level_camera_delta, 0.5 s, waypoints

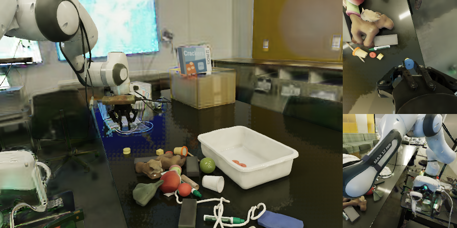R -242 364 1001, -2 100 6, -100 -2 1, 34. Camera 528, -2 30 95, 100 7 0

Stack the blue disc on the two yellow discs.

R477551558500520498466
